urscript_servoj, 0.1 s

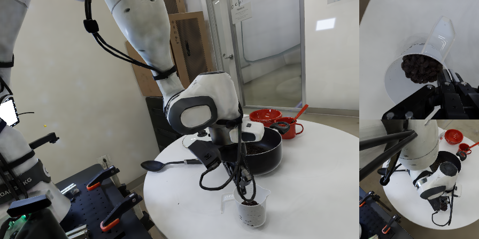R joints -17 41 -8 -129 5 172 -6, 455 -240 80, -1 -9 -100, 36 93 -9, 4. Camera 133 -522 474, 51 80 -32, 77 -59 -24
servoj([-0.2893, 0.7212, -0.1394, -2.2564, 0.0814, 3.0091, -0.1005])
rq_move(243)

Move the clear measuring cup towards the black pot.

servoj([-0.2736, 0.6456, -0.1589, -2.3025, 0.0724, 2.9544, -0.1004])
rq_move(255)
